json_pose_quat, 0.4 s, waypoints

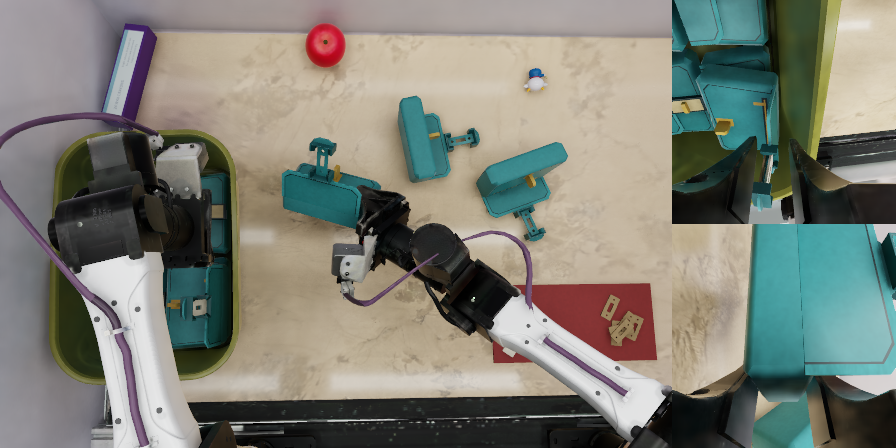R 428 131 133, 53 73 -43, 67 -4 74, 38. L 344 369 200, 9 -12 -99, 1 -99 12, 22. Camera 307 199 870, 12 -4 -99, -1 -100 4
{"right": {"position": [0.428, 0.131, 0.133], "rotation": [0.006, 0.487, 0.692, 0.533], "gripper": 0.038}, "left": {"position": [0.344, 0.369, 0.200], "rotation": [0.059, 0.997, 0.007, 0.042], "gripper": 0.022}}

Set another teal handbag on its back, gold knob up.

{"right": {"position": [0.417, 0.158, 0.140], "rotation": [0.069, 0.292, 0.766, 0.569], "gripper": 0.000}}
